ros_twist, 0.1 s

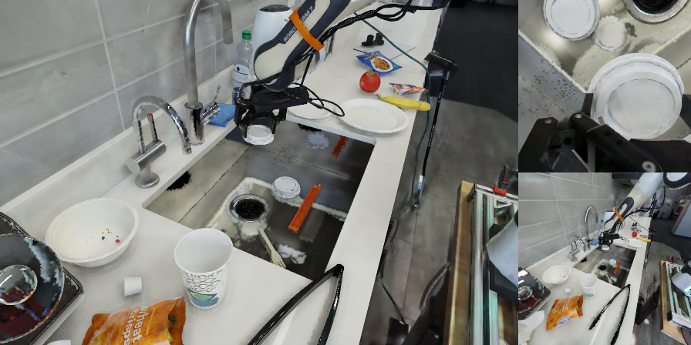R 653 -156 178, 8 -6 -100, 65 76 1, 83. Camera 272 604 695, 35 -71 -61, -88 -48 6

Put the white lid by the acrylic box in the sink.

twist: {linear: {x: -0.002, y: 0.000, z: -0.082}, angular: {x: 0.03, y: 0.04, z: 0.02}}
gripper: {position: 0.043}
